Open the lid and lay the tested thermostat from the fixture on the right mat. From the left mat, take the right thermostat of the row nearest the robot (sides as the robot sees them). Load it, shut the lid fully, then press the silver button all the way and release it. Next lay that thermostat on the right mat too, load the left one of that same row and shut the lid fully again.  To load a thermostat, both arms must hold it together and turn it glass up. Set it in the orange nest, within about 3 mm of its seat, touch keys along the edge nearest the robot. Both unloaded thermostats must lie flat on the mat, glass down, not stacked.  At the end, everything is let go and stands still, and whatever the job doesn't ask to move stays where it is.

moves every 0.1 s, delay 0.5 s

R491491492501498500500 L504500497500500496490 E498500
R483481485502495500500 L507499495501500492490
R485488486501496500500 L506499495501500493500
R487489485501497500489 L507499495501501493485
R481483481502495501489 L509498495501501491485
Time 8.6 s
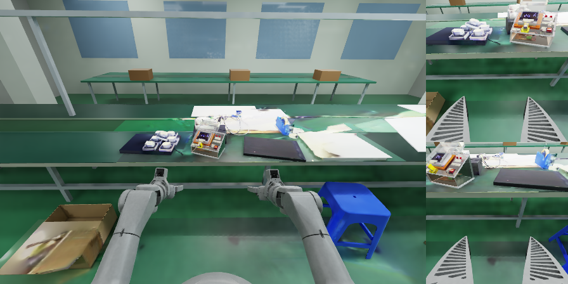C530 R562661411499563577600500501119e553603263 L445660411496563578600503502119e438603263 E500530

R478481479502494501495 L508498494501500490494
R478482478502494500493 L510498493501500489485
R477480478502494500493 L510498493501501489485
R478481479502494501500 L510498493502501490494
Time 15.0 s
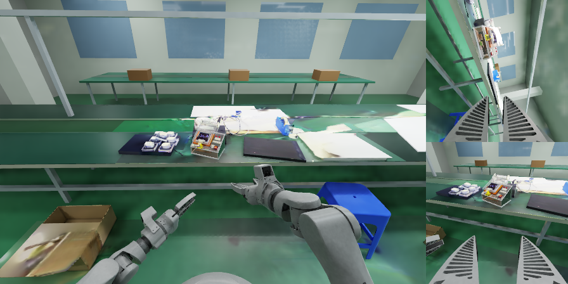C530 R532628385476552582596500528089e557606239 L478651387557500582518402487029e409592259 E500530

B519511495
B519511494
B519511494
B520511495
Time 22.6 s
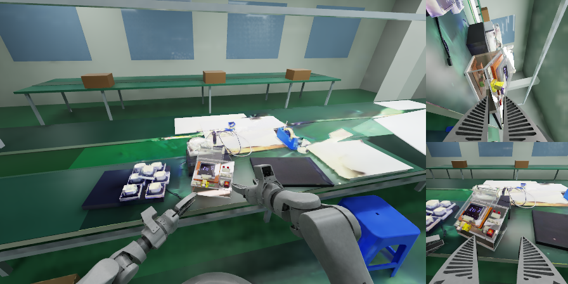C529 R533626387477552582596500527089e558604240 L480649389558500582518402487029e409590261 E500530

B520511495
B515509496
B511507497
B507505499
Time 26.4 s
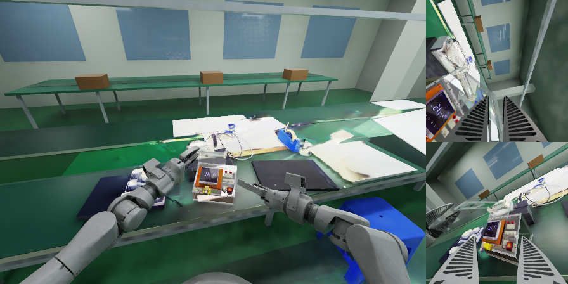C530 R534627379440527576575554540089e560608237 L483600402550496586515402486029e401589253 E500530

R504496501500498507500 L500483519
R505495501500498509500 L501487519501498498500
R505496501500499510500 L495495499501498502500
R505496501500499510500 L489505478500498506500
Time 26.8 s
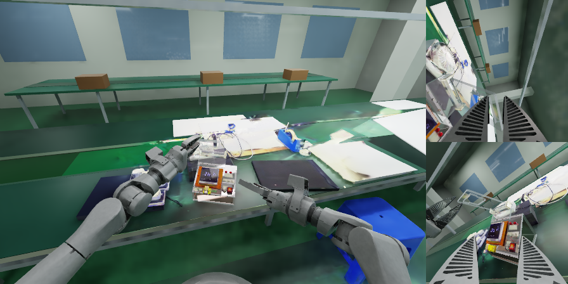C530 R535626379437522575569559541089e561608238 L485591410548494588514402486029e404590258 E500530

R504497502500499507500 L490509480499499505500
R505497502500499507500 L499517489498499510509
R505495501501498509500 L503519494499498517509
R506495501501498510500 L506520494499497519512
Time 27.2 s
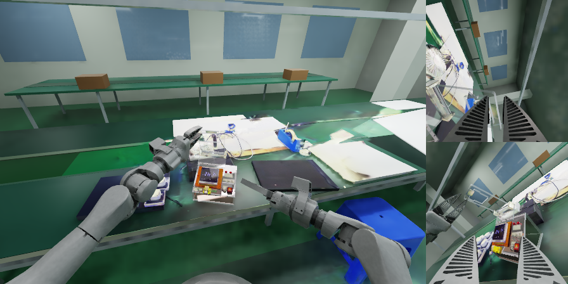C530 R536625378433515573561567543089e562609241 L485584416546492589513402485029e406590264 E500530

R507495502500499511500 L506519495499497519509
R506495502500499511500 L506516496499497519511
R505495501500498510500 L505515496500497519508
R506495501500498510500 L506515496500498519511
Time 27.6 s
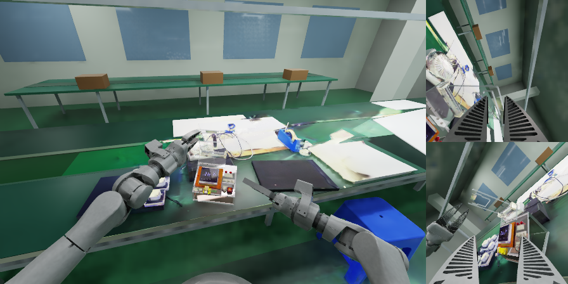C530 R536625377430507571551574544089e563609243 L484588410545499589526405486035e402588259 E500530

R507495502500498511500 L506515497499498519508
R507496502501499511500 L506515497499498520512
R507495502501499510500 L507515497500498520509
R506495501500498510500e513498508 L506516497499499519513
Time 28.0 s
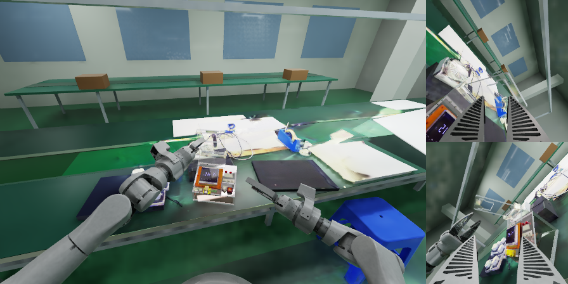C530 R537623377427496568538581545089e565608247 L487598407539513591553416489048e401587261 E500530

R506495502500498511500e515498508 L507517498498500518509
R506498501500498509500 L506519499497502519513
R505497501500499509500 L506521500497502519510
R503495501500499509500 L503523502496503519513
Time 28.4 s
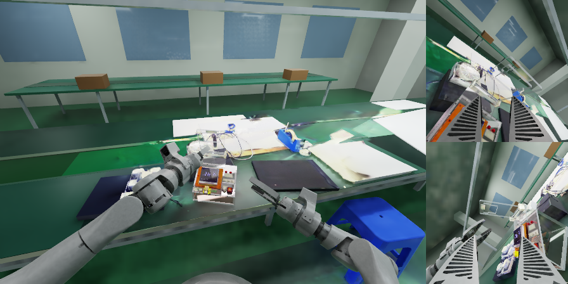C530 R538622376426485566524586546089e567608251 L489606405531526592575435493062e402586266 E500530

R502496501500498508500 L503525503495504519509
R501496502501498506500e511498506 L502523504495504517514
R502496503501499504500e512498503 L502519504496504514511e512501514
R506501502500500501500 L501515504497503511506e512504509
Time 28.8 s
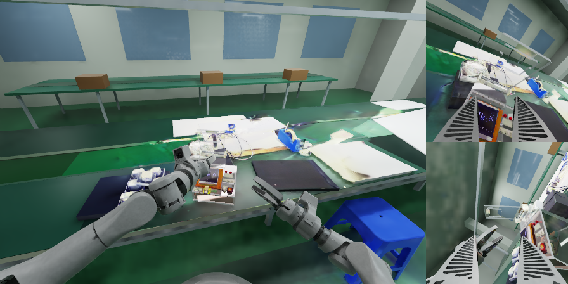C530 R540621375427475564510588546089e571607254 L492616403523537590591458494077e405585273 E500530

R502499502 L501510501498501506500
R500497502500500502500 L501507501498501504510
R501497502 L501510501498502505510
R500497501e507499498 L501510501498501506505
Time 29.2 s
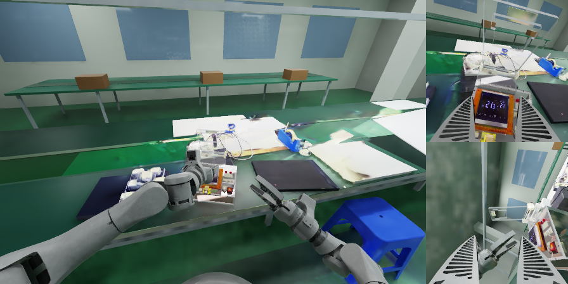C530 R540620375429467562499589546089e572607258 L493627403517549586598482491093e408583281 E500530

R500498501e509499497 L501507501498501505500e511507502
R503504500 L501505502499501503500e510508499
R501503499499500501500 L503510498498501503500
R500502499 L501509499498501503500
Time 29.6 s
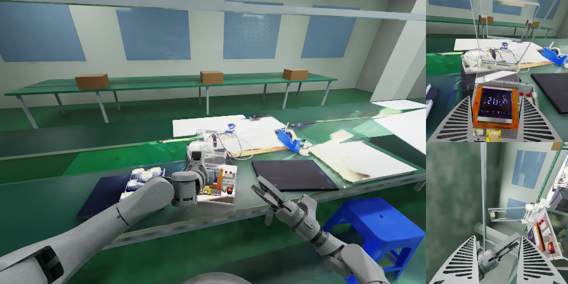C530 R542620375429466562498589546089e574606258 L494631403514553584599491488102e411584284 E500530

L501506501498501503500
L500505501499501503500e510508498
Re508499498 L501503500e508509496
Re508499498 L503506496
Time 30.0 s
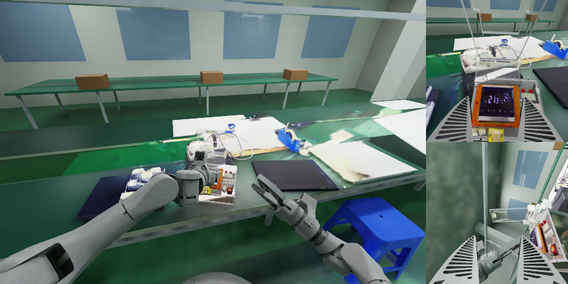C530 R541619375430465562497588546089e576606258 L494633404512555582599498487104e414585285 E500530

R503503500 L501504498
L500504499
L500504499
L500502499
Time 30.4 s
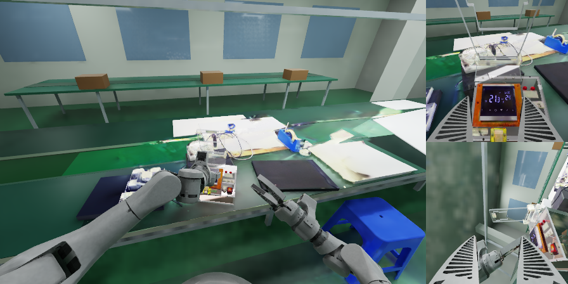C530 R541619375430464562496589546089e576606258 L494634405511557582599502486104e416586285 E500530

hold
hold
hold
hold
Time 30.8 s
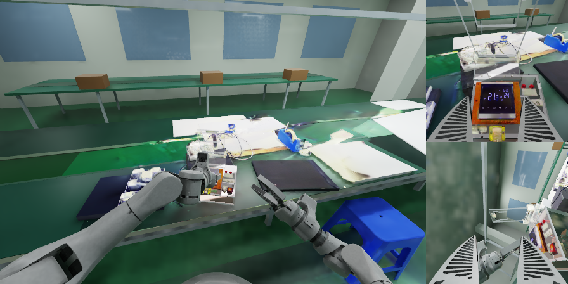C530 R542620375430465562496589546089e577606257 L494636404511557581599502485104e417587285 E500530

L501505508
L502509513
L503508514
L503505512500499499500e510505501
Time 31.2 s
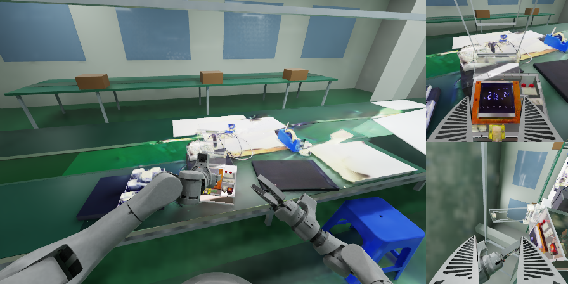C530 R542619375430465562496589546089e578606257 L494636404511558581599502485104e417587285 E500530

L502504510e510506499
L504507505
L502506504
L501503505
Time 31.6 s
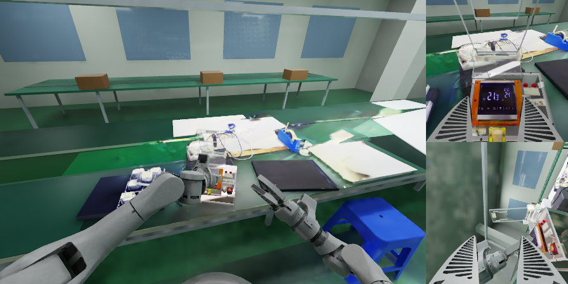C530 R542619375430465562496589546089e578606257 L495639407511558581599502485104e418587286 E500530

L502502506
L502501506e505504498
L502501506501501499500e506505497
L503504501
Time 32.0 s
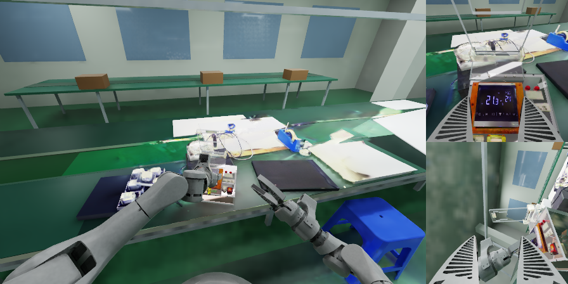C530 R542619375430465562496589546089e578606257 L495641410511558581599501486104e422588287 E500530

L500504499
hold
hold
hold
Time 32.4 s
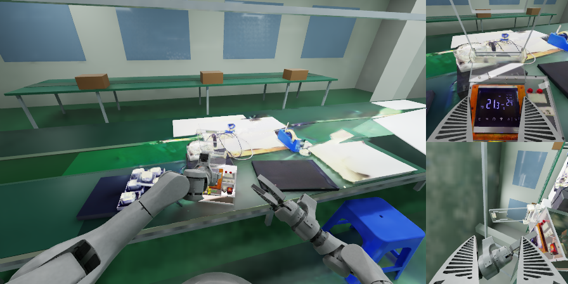C530 R542619375430465562496589546089e578606257 L495642413511557581599501486104e423589287 E500530

L499499501500499500494
L499500501500499500494
L500500500500500500488
L500500500500500500488
L500500500500500500488
L500500500500500500488
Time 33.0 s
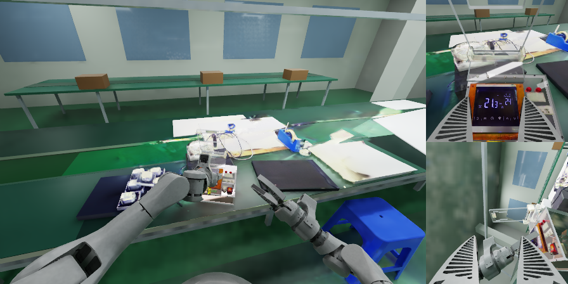C530 R542619375430465562496589546089e578606257 L496643412512557581599500486103e423590286 E500530

L500500500500500500494
L500500500500500500494
L500493498500500500494
L499487495500500500504
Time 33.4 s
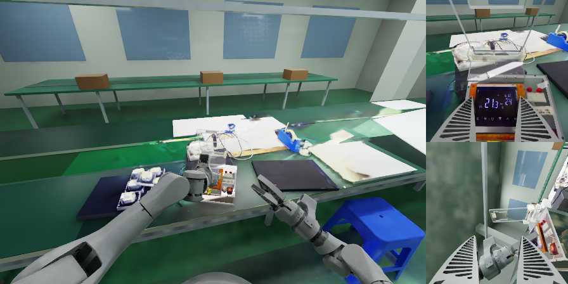C530 R542619375430465562496589546089e578606257 L496643412511557581599500486088e424590286 E500530

L500484493
L500484492
L500477489e502507491
L500470485500501499500e504510488
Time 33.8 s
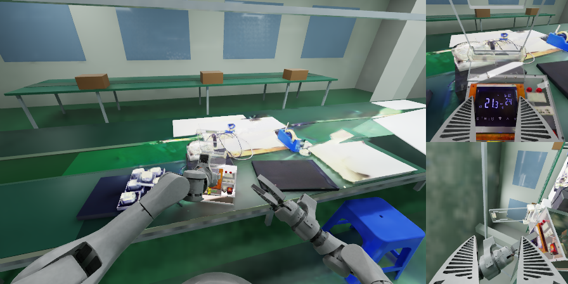C530 R542619375430465562496589546089e578606257 L496642412511557581599500486088e423590286 E500530

Re507499499 L505480487
Re508499498 L507485486500504491500
R502502500 L505482485500506484500
L502484483500507483500e477504470
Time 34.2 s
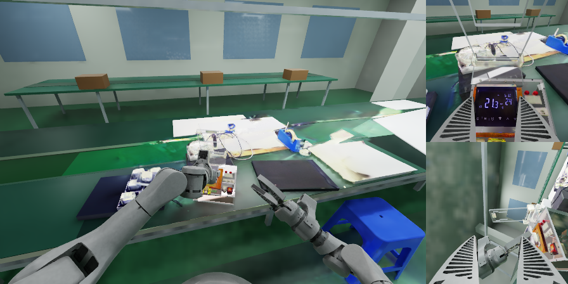C530 R542619375430465562496589546089e578606257 L494635410511557581599501487088e422590285 E500530

L503489483499507482500e479503470
L506491482498507481500
L504490483499507482500
L503489483500507482500
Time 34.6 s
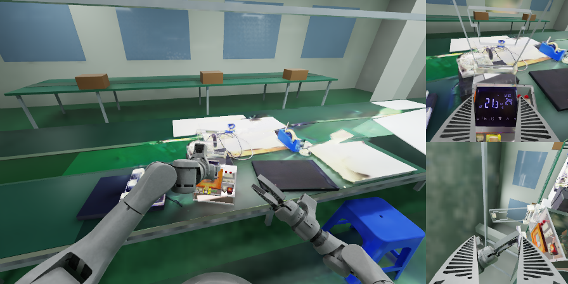C530 R542619375430465562496589546089e579606256 L495626405519555581598492483088e421592279 E500530

Re508498499 L503489483499507482500
Re508498499 L503490484499507481500
R503501501 L502490485499507481500
L502491484499507481500
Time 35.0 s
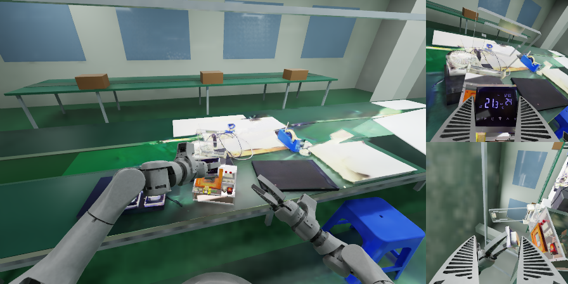C530 R542620375430465562496589546089e579606256 L496619400541548578590466474088e412593268 E500530

L502489485499507482500
R489492499 L501489486499507482500
R478484497 L501487487499507481500
R471479494 L500489488499506483500
